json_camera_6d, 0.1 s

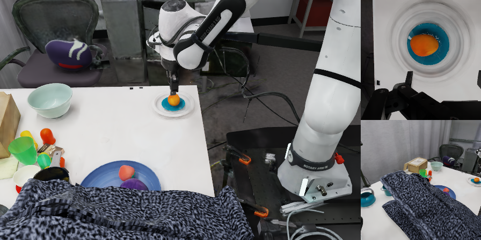R -33 -128 1120, -4 58 82, 17 81 -56, 87. Camera 779, 0 -75 -66
{"arm": {"position": [-0.033, -0.128, 1.120], "rotation": [0.985, -0.114, 0.128, 0.167, 0.808, -0.565], "gripper": 0.087}}

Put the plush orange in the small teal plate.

{"arm": {"position": [-0.030, -0.128, 1.116], "rotation": [0.984, -0.118, 0.133, 0.173, 0.804, -0.570], "gripper": 0.088}}
